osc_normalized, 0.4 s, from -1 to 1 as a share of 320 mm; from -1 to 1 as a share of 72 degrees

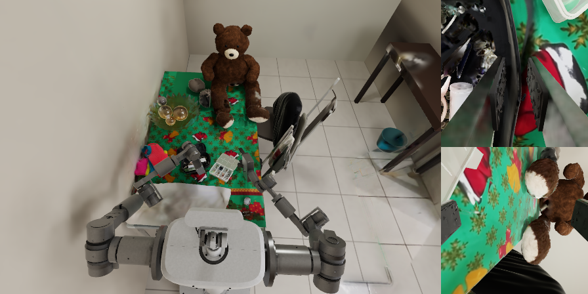R 689 -130 86, 89 31 -34, 32 12 94, 94. L 599 130 33, 9 -18 -98, -89 -45 0, 17. Camera -150 -16 1395, 57 2 -82, 5 -100 2

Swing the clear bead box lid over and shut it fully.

[0.000, 0.000, 0.000, 0.000, 0.000, 0.000, -1.00, 0.000, 0.001, 0.039, -0.001, -0.001, -0.002, 0.64]
